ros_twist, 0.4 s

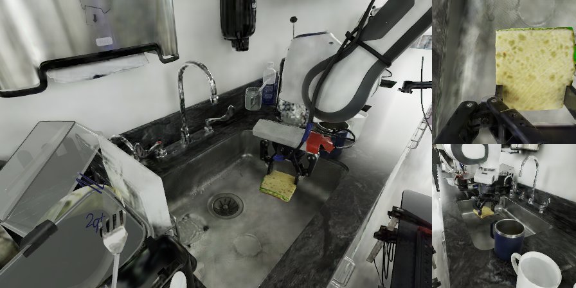R 470 43 26, 2 11 -99, 100 5 2, 69. Camera 310 518 441, 53 -66 -53, -80 -60 -4

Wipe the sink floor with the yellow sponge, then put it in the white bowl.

twist: {linear: {x: 0.013, y: 0.185, z: -0.182}, angular: {x: -0.12, y: 0.06, z: 0.30}}
gripper: {position: 0.029}
